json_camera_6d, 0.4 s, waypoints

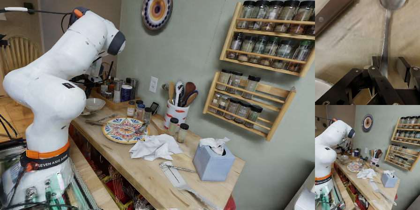R -525 -36 1135, -35 88 33, -18 -41 89, 36. Camera 507, 18 -91 -38
{"arm": {"position": [-0.525, -0.036, 1.135], "rotation": [-0.920, -0.251, -0.302, -0.181, -0.411, 0.894], "gripper": 0.036}}

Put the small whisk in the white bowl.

{"arm": {"position": [-0.519, -0.062, 1.121], "rotation": [-0.921, -0.253, -0.296, -0.175, -0.409, 0.895], "gripper": 0.036}}
